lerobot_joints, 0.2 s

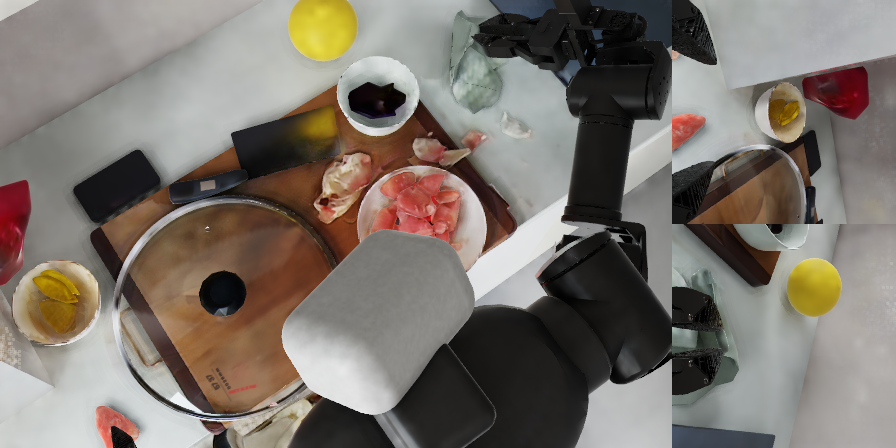R joints -14 -19 -43 -87 25 24 82, 490 -515 78, 76 37 -53, 44 -90 0, 15. L joints 55 8 50 -162 27 48 -33, 277 340 150, 80 -21 -56, -28 -96 -4, 92. Camera -8 119 1284, 28 -19 -94, -57 -82 0
{"right_j1.pos": -14.2, "right_j2.pos": -19.0, "right_j3.pos": -43.1, "right_j4.pos": -86.8, "right_j5.pos": 24.8, "right_j6.pos": 24.4, "right_j7.pos": 82.5, "right_grip.pos": 16, "left_j1.pos": 55.4, "left_j2.pos": 8.0, "left_j3.pos": 50.2, "left_j4.pos": -161.5, "left_j5.pos": 27.3, "left_j6.pos": 48.0, "left_j7.pos": -33.1, "left_grip.pos": 100}

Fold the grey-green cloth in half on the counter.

{"right_j1.pos": -12.4, "right_j2.pos": -17.6, "right_j3.pos": -46.8, "right_j4.pos": -86.0, "right_j5.pos": 22.2, "right_j6.pos": 21.0, "right_j7.pos": 81.8, "right_grip.pos": 0, "left_j1.pos": 55.4, "left_j2.pos": 8.0, "left_j3.pos": 50.2, "left_j4.pos": -161.5, "left_j5.pos": 27.3, "left_j6.pos": 48.0, "left_j7.pos": -33.1, "left_grip.pos": 100}
